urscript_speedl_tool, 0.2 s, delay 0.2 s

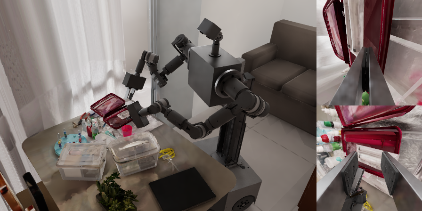R -199 979 1527, -37 85 -38, 59 53 61, 31. L -190 1052 1398, -56 62 55, 45 78 -43, 0. Camera 1120, 0 56 83, 100 0 0

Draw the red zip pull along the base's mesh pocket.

speedl(in_tool([0.000, -0.020, -0.033, 0.00, 0.00, 0.00]), a=5) # right
rq_move(56) # right
speedl(in_tool([0.008, -0.085, -0.186, 0.00, 0.00, 0.00]), a=5) # left
rq_move(186) # left
